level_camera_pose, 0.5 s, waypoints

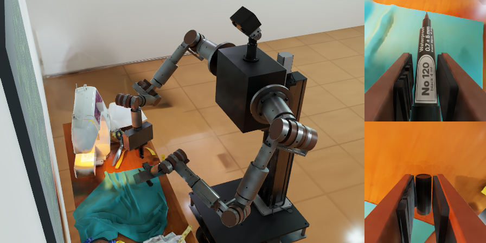R -205 1256 1562, 2 100 -3, 72 1 69, 13. L -166 1249 1392, -37 71 60, 85 0 52, 18. Base. Camera 1297, 0 56 83, 100 0 0
R449814641502600497572501569013 L458812598463571560585500552018 B500500500

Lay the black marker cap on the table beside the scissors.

R449816641502600497572501569000 L459814598463571560585500552000
